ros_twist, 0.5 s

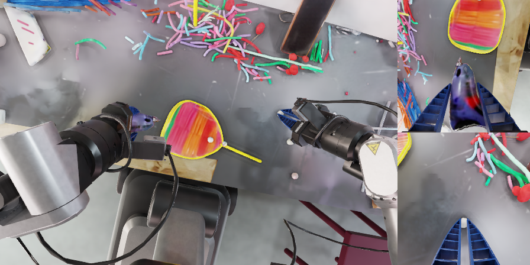R 370 -237 19, 23 45 -87, 89 -46 -1, 10. L 260 169 131, 25 -16 -96, -97 -6 -24, 51. Camera 297 63 699, -5 -9 -99, 21 -97 8

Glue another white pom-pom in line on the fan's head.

right_twist: {linear: {x: 0.003, y: 0.017, z: 0.097}, angular: {x: 0.00, y: 0.00, z: 0.00}}
right_gripper: {position: 0.005}
left_twist: {linear: {x: 0.000, y: 0.000, z: 0.000}, angular: {x: 0.00, y: 0.00, z: 0.00}}
left_gripper: {position: 0.009}
